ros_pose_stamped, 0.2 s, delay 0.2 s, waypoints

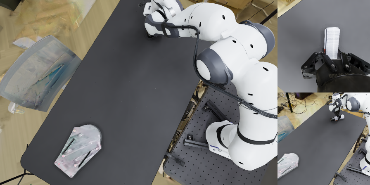R 595 -386 22, -8 -16 -98, -89 46 0, 53. Camera 382 203 973, 11 -17 -98, -84 -55 0
pose: {position: {x: 0.5950, y: -0.3861, z: 0.0224}, orientation: {x: 0.517, y: -0.851, z: 0.047, w: 0.078}}
gripper: {position: 0.0533}

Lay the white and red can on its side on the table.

pose: {position: {x: 0.5941, y: -0.3837, z: 0.0212}, orientation: {x: 0.517, y: -0.851, z: 0.044, w: 0.076}}
gripper: {position: 0.0873}
